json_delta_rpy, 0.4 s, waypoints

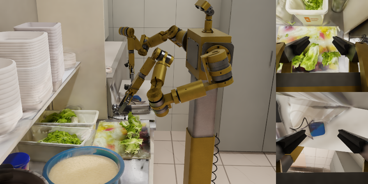R 364 -462 89, -1 1 -100, 0 -100 -1, 91. L 483 188 142, 52 -6 -85, -11 -99 0, 71. Camera 556 1836 842, -10 -93 -34, -99 10 0

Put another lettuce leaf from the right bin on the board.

{"right": {"position": {"x": 0.2, "y": -0.1, "z": 0.1}}, "left": {"position": {"x": 130.6, "y": 54.3, "z": 89.8}, "rotation": {"roll": -1.5, "pitch": -11.8, "yaw": 2.2}, "grip": 0.79}}
